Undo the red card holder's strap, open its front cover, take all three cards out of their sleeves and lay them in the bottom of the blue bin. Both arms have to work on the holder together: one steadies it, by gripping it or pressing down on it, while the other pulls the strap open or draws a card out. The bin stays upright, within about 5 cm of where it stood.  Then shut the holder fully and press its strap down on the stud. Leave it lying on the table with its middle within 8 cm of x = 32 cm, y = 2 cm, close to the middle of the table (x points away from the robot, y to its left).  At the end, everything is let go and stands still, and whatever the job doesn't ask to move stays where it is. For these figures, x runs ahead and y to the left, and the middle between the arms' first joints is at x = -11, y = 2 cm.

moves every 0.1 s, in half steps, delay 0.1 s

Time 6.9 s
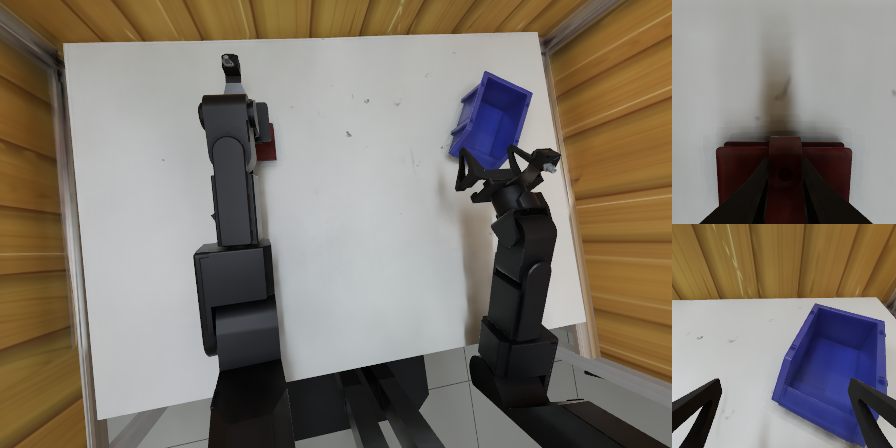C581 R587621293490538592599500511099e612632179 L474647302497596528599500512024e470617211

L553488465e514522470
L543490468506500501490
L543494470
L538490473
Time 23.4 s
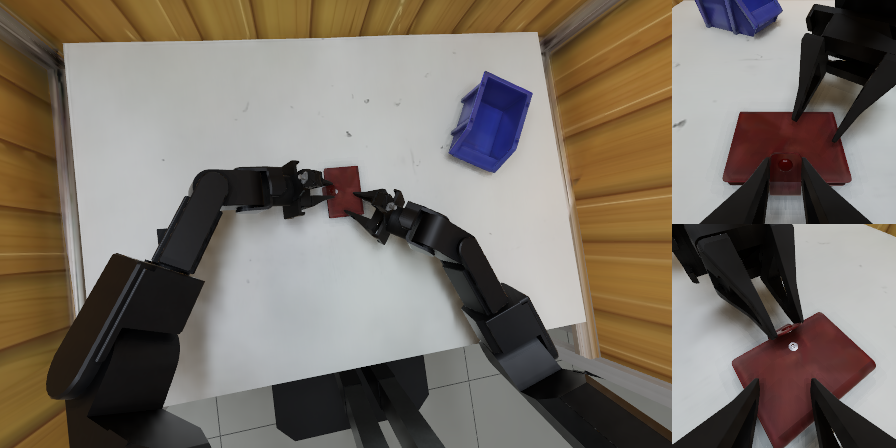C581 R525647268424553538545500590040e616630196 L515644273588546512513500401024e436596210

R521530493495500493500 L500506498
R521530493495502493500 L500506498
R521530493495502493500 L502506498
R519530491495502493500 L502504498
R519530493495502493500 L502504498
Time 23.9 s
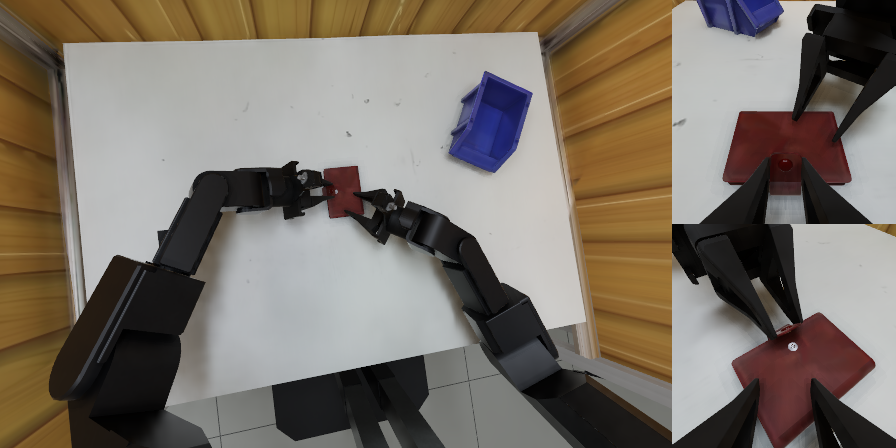C581 R525647268424553538544499590040e616630196 L516644273588545512514500401024e436597209

R519530491495500493500
R519530491495500493500
R519530493495502493500
R519530493495502493500
R519530491495500493500 L502500498498500500524
R519530491495502493500 L502500498498502500524
R519528493495502493500 L500500498500500500519
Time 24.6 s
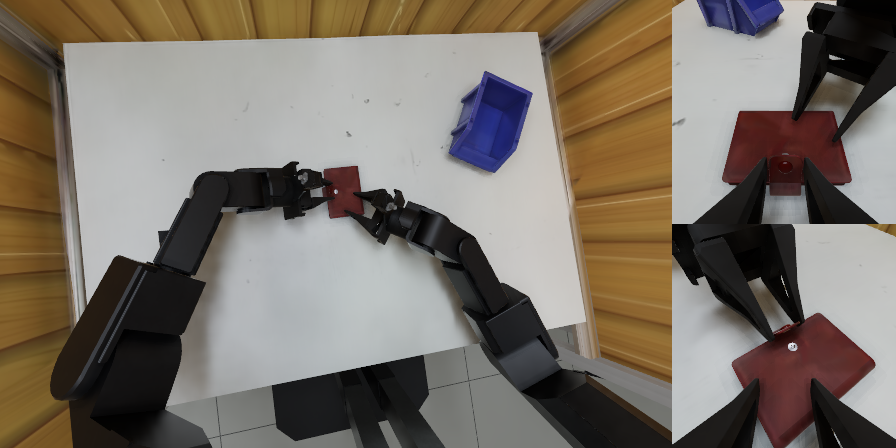C581 R525647268424553538545499590040e616630196 L516644273588545512514500401036e436597209

R519528491495500493500 L494502501
R519528493495502493500 L492502499
R519528493495502493500 L494502499
R519528493495502493500 L494500499
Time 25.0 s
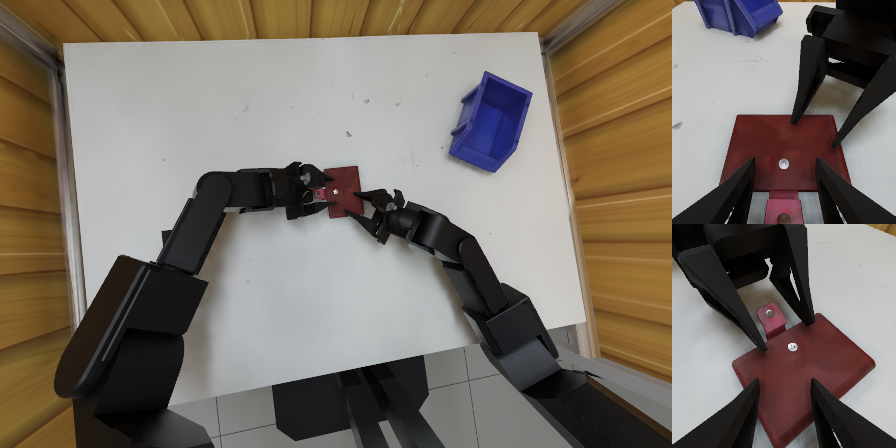C581 R525647268424553538544499590040e616630196 L517645273589545512514500401047e437597209

R513504496493494491500 L494500501
R508478499491486489500 L494500501
R511472510495476489500 L484498500498500514500
R513470520501470492500 L474494496496502526500
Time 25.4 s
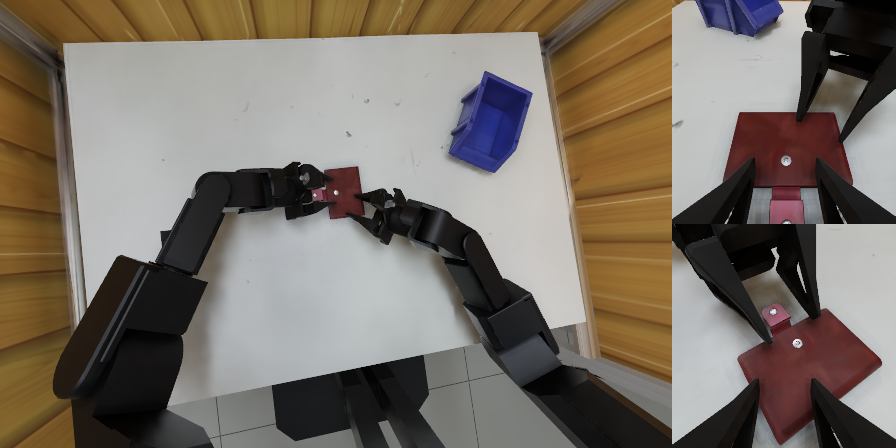C581 R525646266425560527535502594040e618628202 L515646273586549512515498401047e436596209

R523480536503470490500 L472486498500504530500
R530496534501470490500 L477484503502504531500
R530508528499468490500 L489494507502504527500
R531510526500470488500 L494512503501504524500
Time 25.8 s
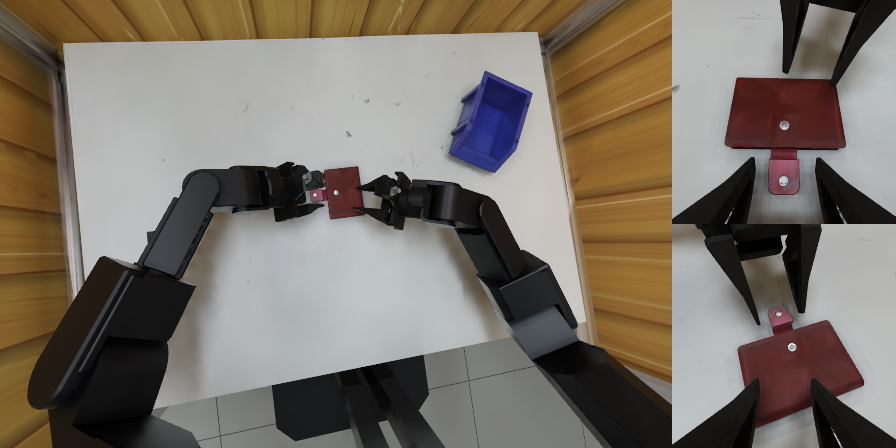C581 R529644270424565509511499599040e622622215 L509647272574567510515499401047e433593209

R523504523499484492500 L502510502500502514500
R519502521499484494500 L509494505
R519502511499476496500 L509486507
R521500523499482494500 L509488507
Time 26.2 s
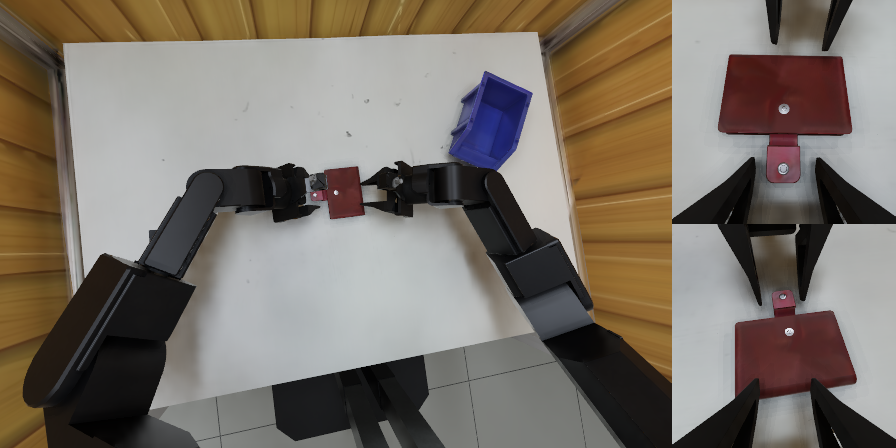C581 R531645272427568499497499600040e623616224 L508650271569572509515498401047e433592210

R519500525499490496500 L509488507
R513510510498492498500 L507490507
R511514506498494498500 L506494503
R511512508500494498500 L506498501
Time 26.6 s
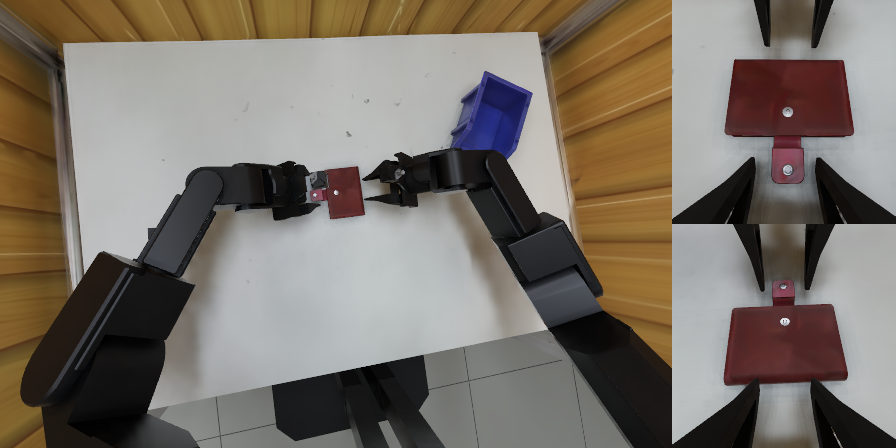C581 R533647274429570491488501599040e623612231 L508649272569572510514500401047e433592210

R509506511502494498500 L506498499
R505502509 L504498501
R501498504
R500494502
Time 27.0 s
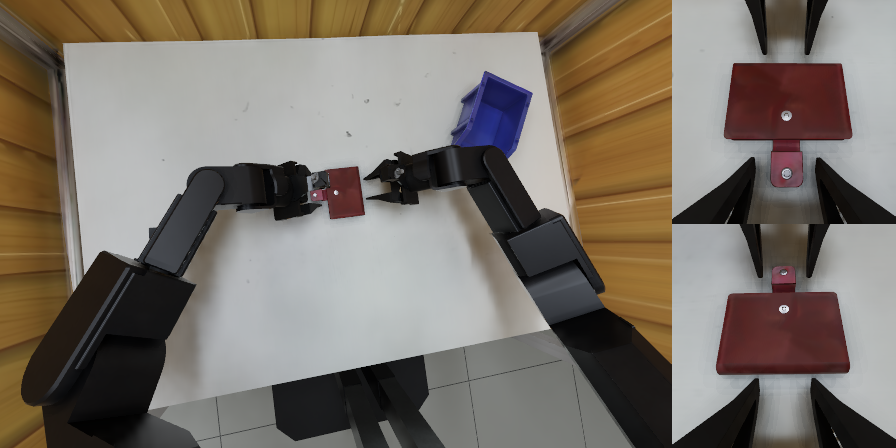C581 R534649276430571490486501599040e623611232 L509648272569572509514500401047e433592211

R500494502
R500494502
R500494502
R500494502
R500496502
hold
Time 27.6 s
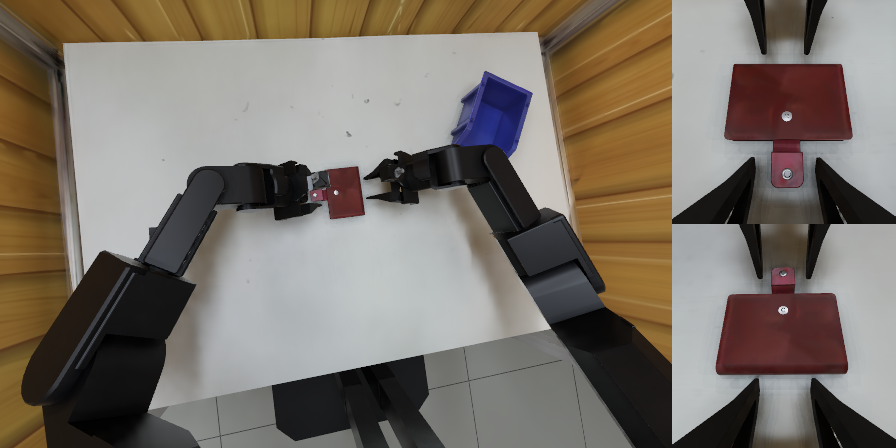C581 R534648276430570490486500599040e623611232 L509648272569572509514500401047e434592211

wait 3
R500506498 L504506501
R499512496 L508512499
R499518496 L510516499
R495522491 L508518497
R497518492 L505522497
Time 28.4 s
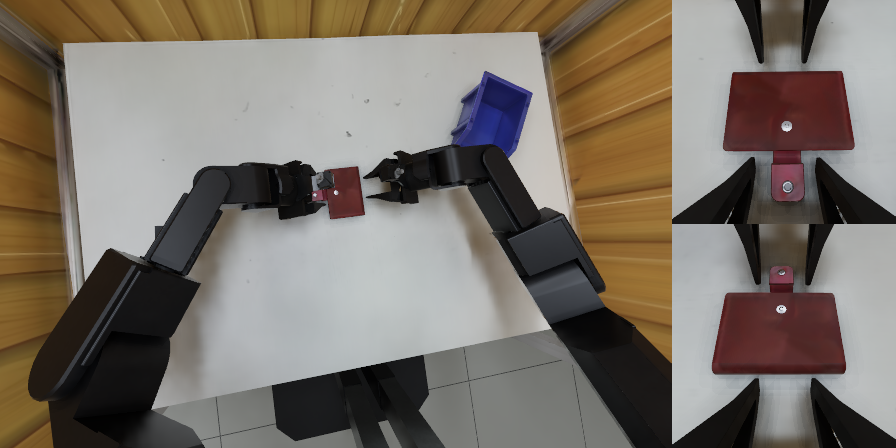C581 R534649277430571491486498599040e623611233 L511648272570571510513501401047e435593211

R497510494 L503522496
R497508494 L501518496
R497508494 L497516494
R497508494 L501514494
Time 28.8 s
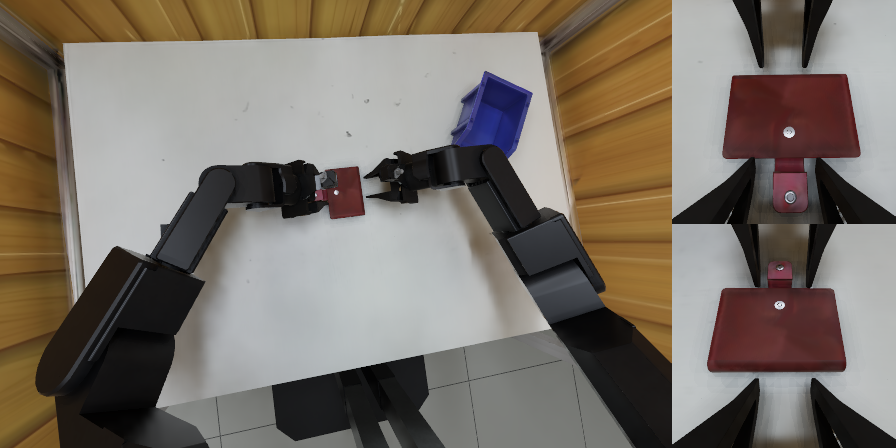C581 R535650277430571491486498599040e623611233 L512649273570571510513501401047e436593212

R497508494 L506514497
R497506494 L509514495
R497506494 L513514496
R497504494 L517514494
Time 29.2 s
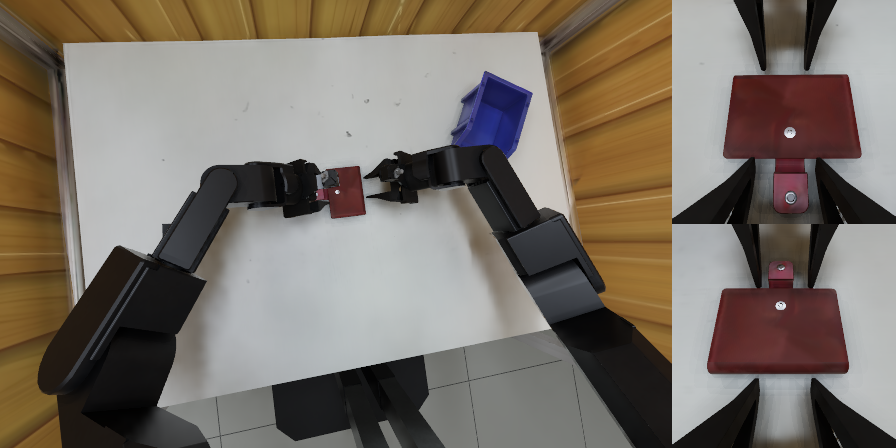C581 R535650277430571491486499599040e623611232 L513649274570571511513502401047e436594212

R495502495 L515514494
R494500497 L511514491
R494498499 L509514491
R494500497 L509514491
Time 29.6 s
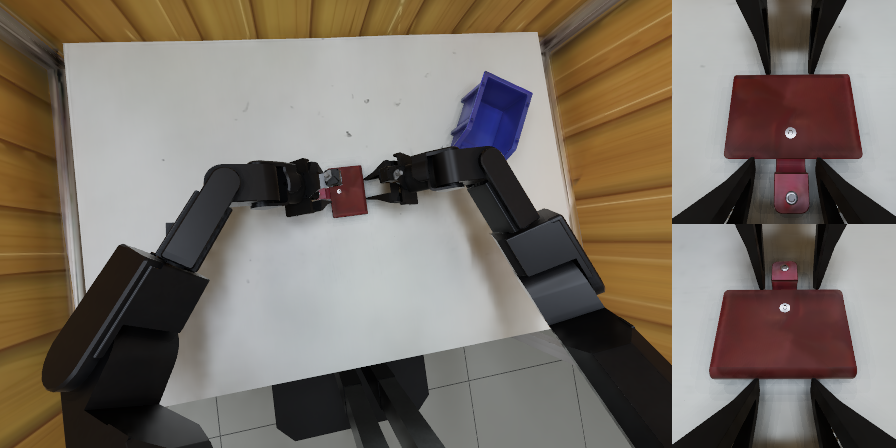C581 R535651276430571491486499599040e623611232 L514649274569571511514502401047e437594213

R494500497 L509514491
R496500497 L509514491
R496500497 L509514491
R496500497 L509514491
R496500497 L509514491
R496498497 L503512490
R496500497 L497510490
R496498497 L497510490
R496498497 L491508491
R496498497 L487506490
R496498497 L485506492
R496498497 L489510490
L491516491
L493516491
L493514493
